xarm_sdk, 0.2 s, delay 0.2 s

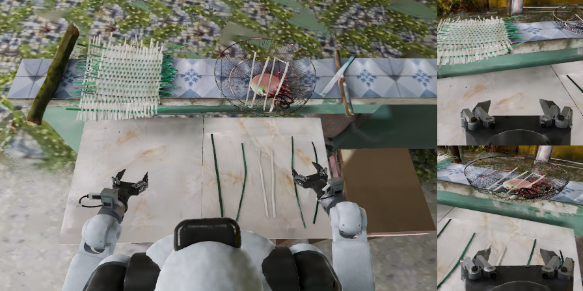R 384 -361 213, 81 15 -56, 20 -98 3, 85. L 388 274 225, 82 -14 -55, -18 -98 -2, 85. Camera 6 -10 1223, 43 -3 -90, -6 -100 1
right.set_servo_cartesian([384.2, -360.7, 213.4, 177.1, -55.7, 13.7])
right.set_gripper_position(801)
left.set_servo_cartesian([387.8, 274.3, 224.8, -177.6, -56.4, -12.4])
left.set_gripper_position(803)

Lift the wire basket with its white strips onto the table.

right.set_servo_cartesian([485.5, -395.9, 215.5, 175.4, -56.6, 11.7])
right.set_gripper_position(729)
left.set_servo_cartesian([488.7, 198.3, 229.7, -177.8, -57.1, -9.3])
left.set_gripper_position(732)
